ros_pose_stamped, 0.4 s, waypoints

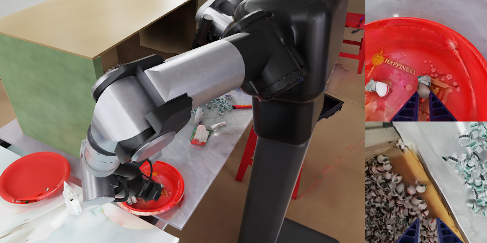R 368 -188 90, 29 -8 -95, -85 44 -30, 20. L 215 286 22, -11 -66 -74, -98 17 0, 13. Camera -149 772 747, 39 -68 -62, -87 -50 0
right_pose: {position: {x: 0.3681, y: -0.1876, z: 0.0904}, orientation: {x: -0.520, y: 0.841, z: -0.112, w: 0.105}}
right_gripper: {position: 0.0201}
left_pose: {position: {x: 0.2146, y: 0.2860, z: 0.0215}, orientation: {x: 0.600, y: -0.715, z: 0.232, w: 0.273}}
left_gripper: {position: 0.0127}

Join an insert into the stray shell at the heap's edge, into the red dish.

right_pose: {position: {x: 0.3874, y: -0.1999, z: 0.0613}, orientation: {x: -0.397, y: 0.909, z: -0.094, w: 0.086}}
right_gripper: {position: 0.0197}
left_gripper: {position: 0.0000}
